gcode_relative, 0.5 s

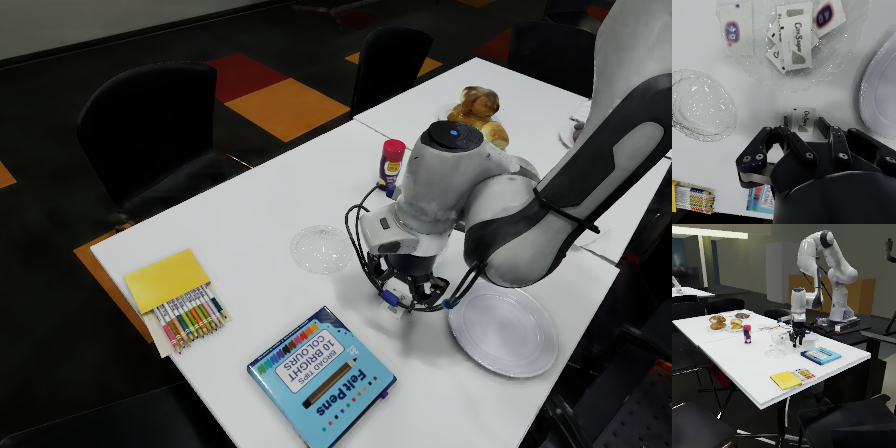R 479 167 11, 0 0 -100, -94 -34 0, 58. Camera 250 526 597, 53 -46 -71, -59 -80 7

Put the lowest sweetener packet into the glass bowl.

G91 G1 X0.7 Y-0.6 Z-1.6 A-0.4 B0.2 C0.0 S18.4
